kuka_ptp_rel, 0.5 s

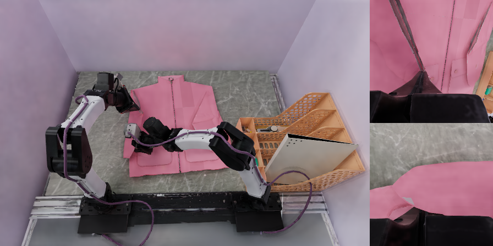R joints 60 122 77 9 -22 -14, 223 198 66, 4 84 -53, 100 -6 -1, 0. L joints -3 95 71 -30 23 -30, 391 196 150, 51 -43 -74, 16 -80 58, 0. Camera -183 16 968, 51 -3 -86, -2 -100 2

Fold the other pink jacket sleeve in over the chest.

R: PTP_REL {A1 -0.77, A2 -1.17, A3 -3.17, A4 1.40, A5 -0.63, A6 -0.52}
L: PTP_REL {A1 0.00, A2 0.00, A3 0.08, A4 0.00, A5 0.00, A6 0.00}
